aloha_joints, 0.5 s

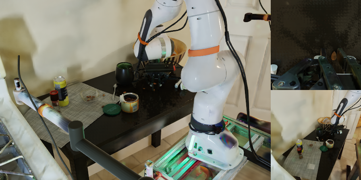R joints -12 21 -12 -140 10 161 13, 431 -214 23, -1 -2 -100, 72 69 -3, 27. Camera -450 852 845, 59 -61 -52, -72 -69 0
[-0.202, 0.370, -0.218, -2.441, 0.169, 2.810, 0.226, 0.31]

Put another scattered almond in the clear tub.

[-0.243, 0.411, -0.178, -2.397, 0.217, 2.810, 0.176, 0.31]
